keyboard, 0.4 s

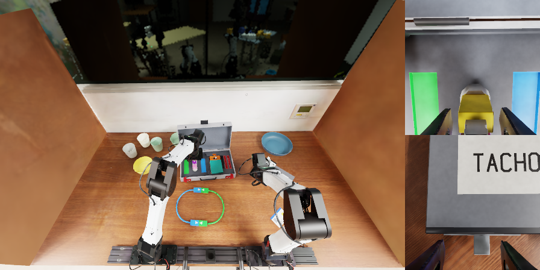R 317 811 428, 35 84 41, 74 2 -68, 41. L -67 812 552, -2 96 28, 100 0 7, 37. Camera 878, -2 74 68, 100 2 0

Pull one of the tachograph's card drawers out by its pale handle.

R> d3 f9 w4 x1
